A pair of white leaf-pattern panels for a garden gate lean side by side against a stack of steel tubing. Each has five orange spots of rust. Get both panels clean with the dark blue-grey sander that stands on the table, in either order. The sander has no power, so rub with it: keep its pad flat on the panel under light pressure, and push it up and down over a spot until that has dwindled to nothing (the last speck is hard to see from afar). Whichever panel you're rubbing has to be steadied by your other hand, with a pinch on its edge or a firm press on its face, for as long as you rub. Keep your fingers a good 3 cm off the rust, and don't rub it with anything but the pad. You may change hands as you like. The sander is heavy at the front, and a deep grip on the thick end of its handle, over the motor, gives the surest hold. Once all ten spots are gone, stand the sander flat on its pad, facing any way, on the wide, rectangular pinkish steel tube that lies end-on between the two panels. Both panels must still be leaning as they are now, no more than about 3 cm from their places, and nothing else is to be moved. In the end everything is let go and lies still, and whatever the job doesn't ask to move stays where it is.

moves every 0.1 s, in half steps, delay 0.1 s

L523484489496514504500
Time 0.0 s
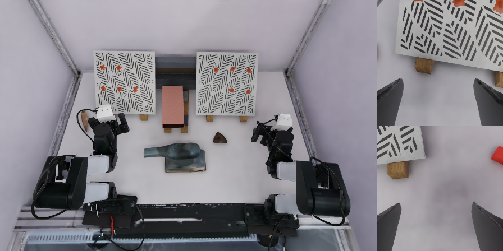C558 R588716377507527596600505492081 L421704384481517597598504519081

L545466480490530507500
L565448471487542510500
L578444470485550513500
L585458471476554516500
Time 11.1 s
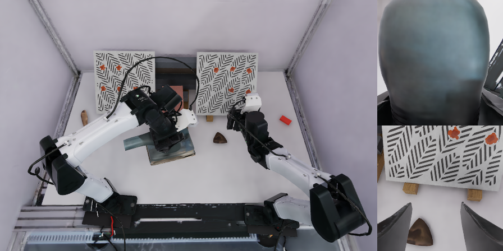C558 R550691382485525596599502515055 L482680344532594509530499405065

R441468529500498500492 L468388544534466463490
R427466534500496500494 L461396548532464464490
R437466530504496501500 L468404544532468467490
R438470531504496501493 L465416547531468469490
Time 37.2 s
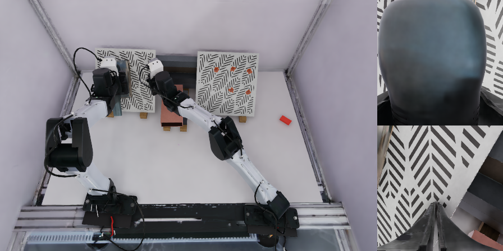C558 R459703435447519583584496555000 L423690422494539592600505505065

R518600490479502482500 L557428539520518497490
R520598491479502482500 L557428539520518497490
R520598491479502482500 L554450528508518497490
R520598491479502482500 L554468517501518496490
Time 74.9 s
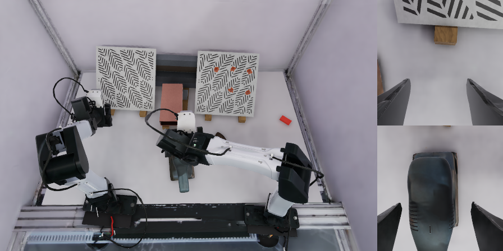C558 R499697347490567574599501512079 L406717393498564577600504499064

R517504497503502489500 L517482517514516494500
R518506496503502489500 L518482515511516494500
R518506496503502489500 L520484514511516494500
R517506494501502490500 L518486513508516494500
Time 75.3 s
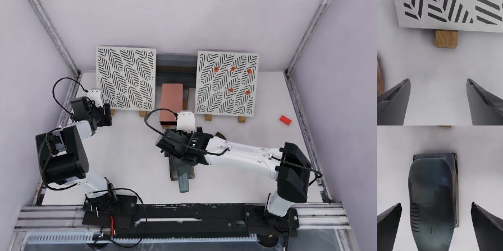C558 R499697347491567574599500512079 L406716394499562578600504498064

R516506496500500492500 L516488510508512494500
R511506497499500493500 L513492507504510496500
R507506499 L510494504503506497500
R504504499 L507498501
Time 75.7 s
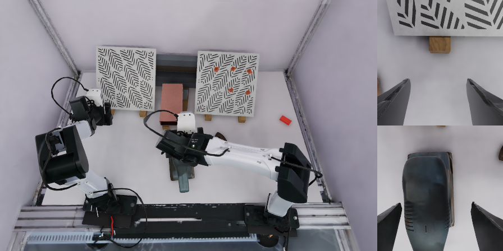C558 R500697346494566574599497511079 L407715395505560580600502493064

hold
hold
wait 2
R496502501 L499520521500498500493
R492500500 L497542542500498500493
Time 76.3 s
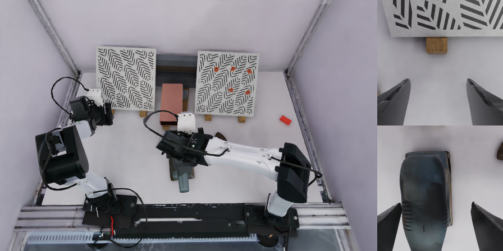C558 R501697346494567574599496511079 L408715395506559580600501491063

R487500501 L496558561500498500495
R483496500 L495548568
R477490500501498504500 L493524575510496504500
R477488500 L492506571516496504495
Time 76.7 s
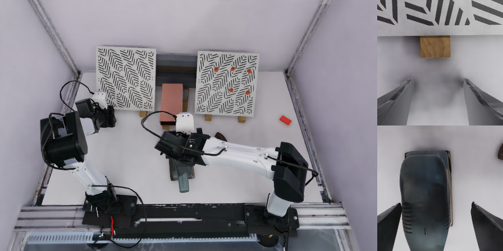C558 R500699346495567574599494511079 L408727400508563577599500490057

R476488499501498504500 L495516554509494503495
R482490502 L499516530503494500492
R486490500 L500518511496494499495
R494492500 L501518499493494499500
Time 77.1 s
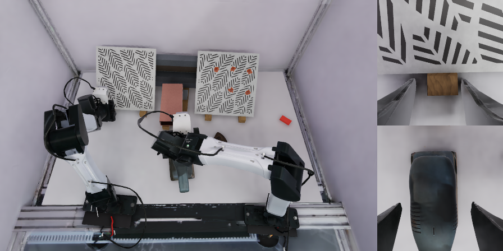C558 R497698346494567574599495512079 L407727409507557582599503490050

R494490500 L500518494491494497500
R494490500 L499518496491494497500
R494490500 L500518494490494499500
R494492500 L500518494492494500460
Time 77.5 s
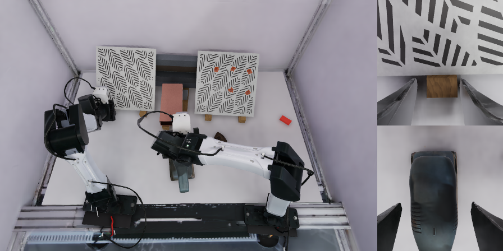C558 R497698346494567574599495512079 L407727409507556582599502490048

R496494499 L501518493492496500460
L497518489492496500464
L493514487493496501470
L491514489493498501470
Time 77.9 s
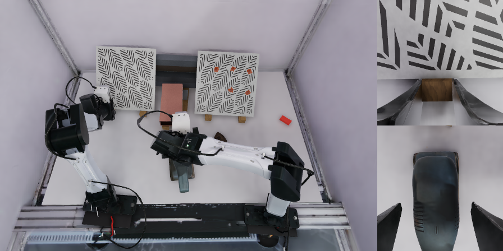C558 R496698346493567574599496513079 L408727410507556582600502491031

L493514487492498500470
L496526479487498499490
L501538467482498496490
L505548455476498496490
L510558442470496493490
L508556438472496495490
L507554433472494495490
L507554428472494495490
L509554422472492495490
L511554418472492495490
L514554412472492495490
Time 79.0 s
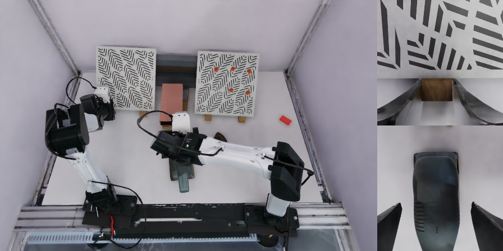C558 R496698346493567574599496512079 L408727410506556583600502492031

L512554411470492493490
L511556409469492495490
L511556412469494495490
L512554414469494495490
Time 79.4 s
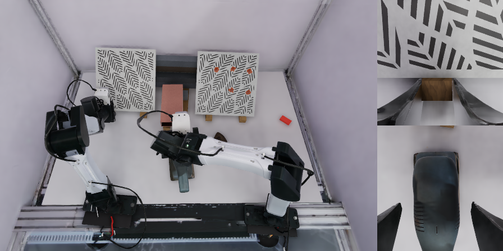C558 R496698346493567574599496512079 L409727407504555583600502494031

L511554415469494495490
L512556416469494495490
L508546429475496495490
L505540438477496497490
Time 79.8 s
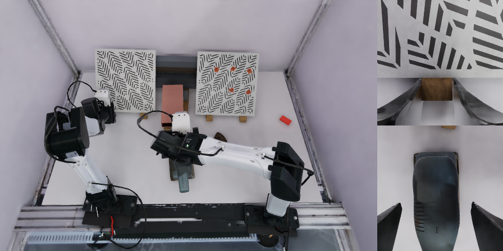C558 R496698346493567574599496512079 L409727406503555583600502495031

L504538442479496496490
L505534446480496497490
L504528450483496497490
L503524455484496499490
L500520458487496499490
L498516462489496500490
L496514465492496500490
L500516463489496500490
L500516463489496500490
L500516463489496500490
L497516463489496500490
L497516463489496500490
L497516463489496500490
L498516462489496500490
L498516462489496500490
L500516463489496500490
L498516462489496500490
L498516462489496500490
L497516463489496500490
L498516462489496500490
L498516462489496500490
L498516462489496500490
L504536442479496496490
L509558419467496493490
L511558418467496493490
L511556418469496495490
L514554415469496495490
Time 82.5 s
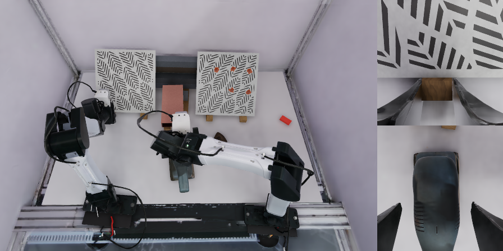C558 R496698346493567574599496512079 L409727405503555583600502495031

L514554412469498495490
L512554411469498495490
L512554414470498493490
L512554416470498493490
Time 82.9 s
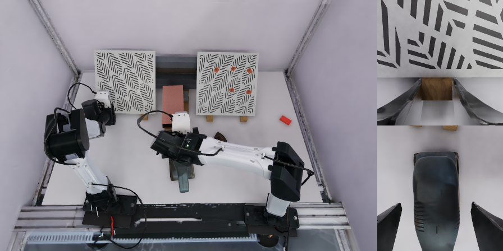C558 R496698346493567574599496512079 L410727403502555583600502496031

L511554421470500493490
L509554422470500493490
L507540445479500496490
L504524465486500497490
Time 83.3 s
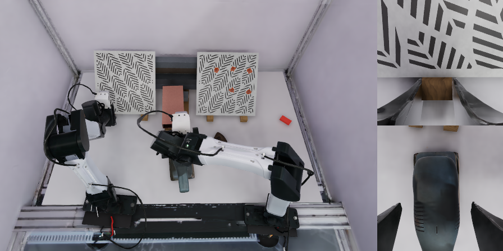C558 R496698346493567574599496512079 L410727402502555583600502497031

L501510484496500499490
L499494504504500501490
L499498501501500501526
L497498500501500501526
L494498500501500501525
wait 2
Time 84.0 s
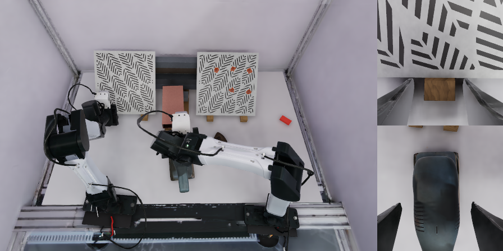C558 R496698346493567574599496512079 L409727403500555583600503498056

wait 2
L503472486
L503446472
L503420458
L500422466
L510420467504506501496
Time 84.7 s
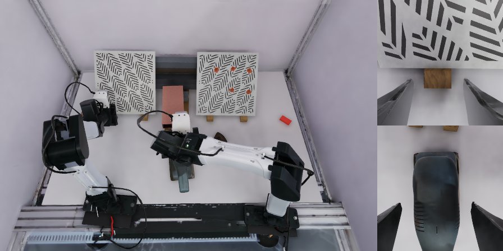C558 R496698346493567574599496512079 L410721399501556583600502498056

L527432464497510500500
L538426462494514500500
L531430474499512501500
R501510490490500499500 L541420487501516501493
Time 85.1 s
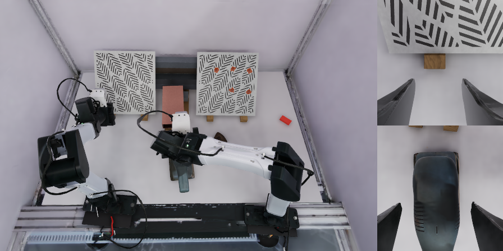C558 R496698346493567574599496512079 L412713393502559581600501496053

R504520479480500497500 L549418490500518503493
R504532467472500497500 L562408488499520501495
R503534469473500499500 L548416494503516503500
R504554473475500497500 L544416490503514503493
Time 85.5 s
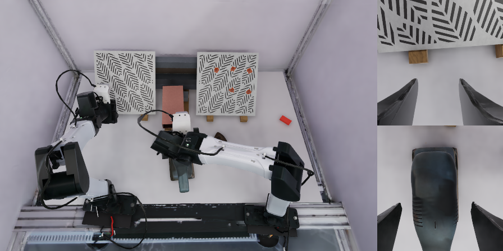C558 R497697344494570571599496512079 L419704392509562578599501488046

R506572480477500497500 L544422484500514503493
R506584483479500496500 L551416483499516504495
R507586484482500496500 L542418488503514503500
R501582490483500497500 L532424490504510504493
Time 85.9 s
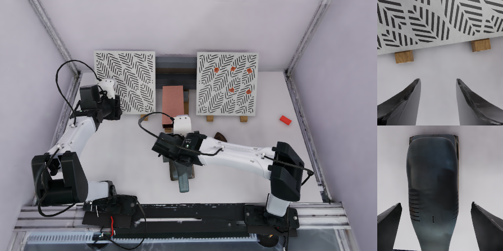C558 R498702342494574567599496513079 L427696390515565575598500480039

R497576494486500500500 L527436487501508504493
R496574496489500500500 L528440489503508503495
R497572497490500499500 L524436493506508503500
R499568496489500497500 L517442494509506503500
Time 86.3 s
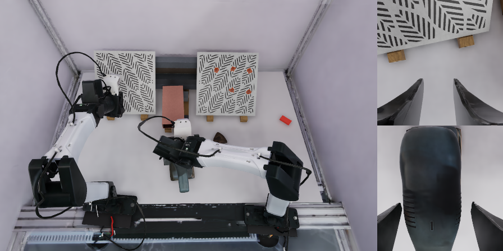C558 R498707341494575565599497514079 L432690388518568571597500475032

R500562497489500497500 L514444497509504503500
R501558496489500497500 L513446499511504503500
R503558497489502497500 L513444501511504503500
R504558496490502496500 L511444503513504501500
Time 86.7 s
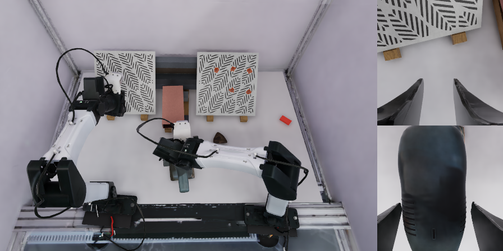C558 R497710341493575565599497514079 L434688387520570569596499473032

R504560496490502496500 L511444503513504501500
R506556494490500496500 L507450504513502501500
R507550496490500496500 L504456504513502501500
R506546494490500496500 L503458506514500503500
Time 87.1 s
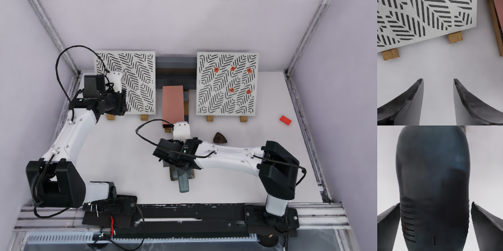C558 R497712341493576565599497514079 L436686386521570568596499471032

R506544494490500496500 L501458507516500501500
R508544494490500496500 L501458510516500501500
R508544494490500496500 L500456508516500501500
R508540494490500496500 L500460508516500501500
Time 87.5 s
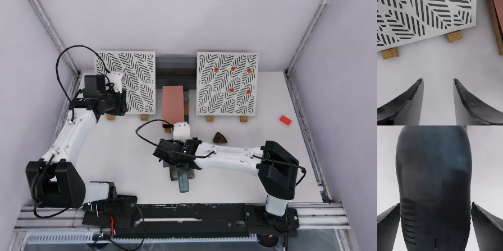C558 R497712341493576565599497514079 L436686386521571568596499471032

R504526496493500499500 L500470508511500500500
R499508499 L500486506506500500500
L501496507
L500502506
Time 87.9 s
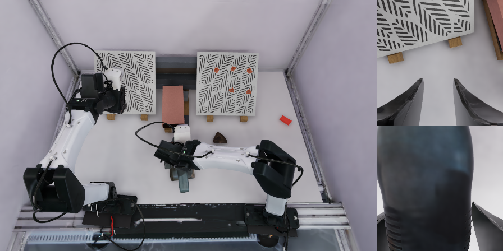C558 R498717340495578562599495514080 L436680386520567572596501471032

L500502506
L500504506
L500504503
L500504503
